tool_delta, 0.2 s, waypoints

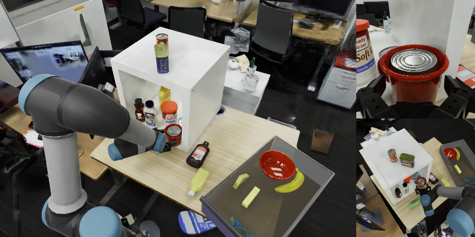R -41 888 751, 80 27 53, 55 0 -84, 85. Camera 975, 0 71 70, 100 0 0

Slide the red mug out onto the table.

R499499511499500500501
